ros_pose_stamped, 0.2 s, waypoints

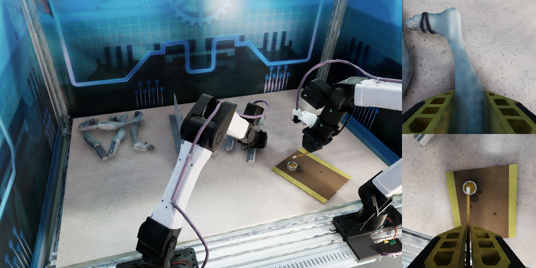R 219 -215 126, 22 9 -97, 38 -92 0, 3. L 422 -129 18, 52 -52 -68, -61 -78 13, 30. Camera -428 303 751, 77 -20 -60, -24 -97 1
right_pose: {position: {x: 0.2191, y: -0.2150, z: 0.1262}, orientation: {x: -0.974, y: -0.194, z: -0.115, w: 0.023}}
right_gripper: {position: 0.0028}
left_pose: {position: {x: 0.4222, y: -0.1293, z: 0.0183}, orientation: {x: 0.874, y: -0.274, z: 0.355, w: 0.186}}
left_gripper: {position: 0.0302}

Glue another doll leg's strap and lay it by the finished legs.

right_pose: {position: {x: 0.2189, y: -0.2152, z: 0.1260}, orientation: {x: -0.974, y: -0.196, z: -0.110, w: 0.024}}
right_gripper: {position: 0.0000}
left_pose: {position: {x: 0.4223, y: -0.1289, z: 0.0182}, orientation: {x: 0.873, y: -0.274, z: 0.356, w: 0.189}}
left_gripper: {position: 0.0425}
